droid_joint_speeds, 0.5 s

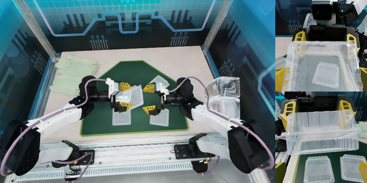R joints 21 66 26 25 -62 -14, 210 -62 204, 8 99 -12, 100 -8 1, 92. L joints -31 74 35 28 58 10, 214 10 231, 1 -99 -11, -100 -1 0, 82. Camera -136 -6 824, 53 -3 -85, -6 -100 0

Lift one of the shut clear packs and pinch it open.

[0.16, 0.21, 0.19, 0.02, 0.00, 0.00, 0.00, 0.00, 0.00, 0.00, 0.00, 0.00, 0.00, 0.27]
